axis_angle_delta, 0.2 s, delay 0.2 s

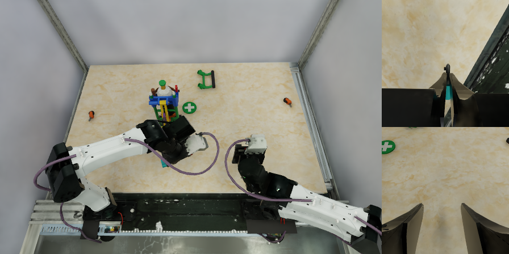R 209 -216 139, 97 0 -25, 0 -100 0, 54. L 160 46 126, 10 -29 -95, -95 -30 -1, 5. Camera -158 -46 946, 49 4 -87, 1 -100 -4

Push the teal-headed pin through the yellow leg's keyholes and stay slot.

right position: 0.0 0.1 -0.1; rotation: -0.01 0.48 0.88 0.4; gripper: 5.4
left position: 2.9 -5.0 0.6; rotation: -0.03 0.18 0.98 13.6; gripper: 0.0
